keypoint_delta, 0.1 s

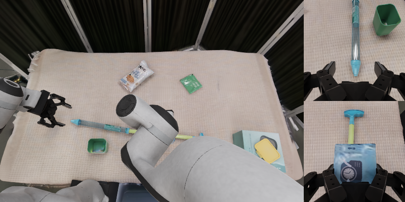R 54 730 146, 38 92 -5, -7 -2 -100, 62. L -394 746 230, 54 84 -10, -17 -1 -98, 76. Camera 848, 0 93 38, 100 0 0

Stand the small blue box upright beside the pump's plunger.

R541490433494498470505502550 L500500500500500505499500496
